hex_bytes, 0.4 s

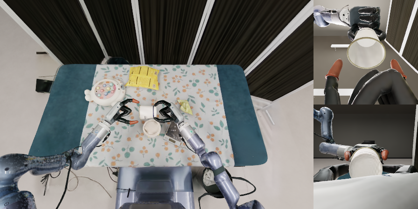R -3 613 219, -97 -24 -1, -1 0 100, 53, tips -12 84 132, -23 130 145, -27 74 91, -40 77 73, -56 76 66. L -93 610 217, 97 -26 0, -1 0 100, 86, tips 27 63 144, 42 144 154, 35 73 86, 44 77 67, 58 79 57. Camera 847, 0 92 39, 100 0 0

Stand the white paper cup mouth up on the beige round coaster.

8237E48147F684A7FF760800800800800800800800800800800800800800800800800800800800800800162800800800800800800800800800800800800800800800
